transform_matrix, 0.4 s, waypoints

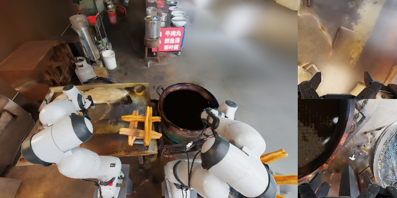R 325 -512 211, -2 -1 -100, -62 -79 2, 89. L 406 504 232, -1 0 -100, -85 -53 0, 90. Camera -120 -38 1156, 62 2 -78, 4 -100 0
right matrix: 0.785 -0.619 -0.024 0.325 -0.619 -0.785 -0.009 -0.512 -0.013 0.022 -1.000 0.211; gripper: 0.089
left matrix: 0.528 -0.849 -0.005 0.406 -0.849 -0.528 0.005 0.504 -0.007 0.002 -1.000 0.232; gripper: 0.090

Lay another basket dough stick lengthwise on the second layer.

right matrix: 0.629 -0.770 0.106 0.254 -0.745 -0.636 -0.200 -0.670 0.221 0.047 -0.974 0.206; gripper: 0.090
